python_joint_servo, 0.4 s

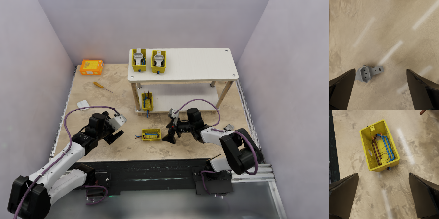R joints 22 78 21 21 -49 -14, 218 -84 72, 20 90 -39, 92 -31 -24, 85. L joints -26 54 28 -18 -2 32, 248 212 94, 65 -28 -71, -69 -61 -39, 86. Camera -166 -26 983, 50 -6 -87, -7 -100 3
right.servo_j([0.385, 1.368, 0.370, 0.364, -0.861, -0.249])
right.gripper.move(0.085)
left.servo_j([-0.447, 0.945, 0.484, -0.318, -0.038, 0.559])
left.gripper.move(0.086)

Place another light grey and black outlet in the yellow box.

right.servo_j([0.308, 1.556, 0.339, 0.601, -1.124, -0.507])
right.gripper.move(0.086)
left.servo_j([-0.547, 1.031, 0.571, -0.421, -0.464, 0.448])
